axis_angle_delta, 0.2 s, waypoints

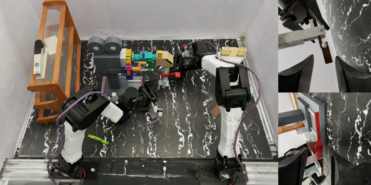R 442 -96 76, 16 86 -49, -5 -48 -87, 37. L 382 -35 82, 61 -77 -22, -4 24 -97, 37. Camera -172 -4 921, 52 4 -85, 2 -100 -4

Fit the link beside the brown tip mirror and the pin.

right position: 0.3 -2.6 1.5; rotation: 0.38 -0.77 -0.50 0.9; gripper: 3.8
left position: 0.0 2.0 0.2; rotation: -0.44 -0.35 -0.82 1.2; gripper: 3.8
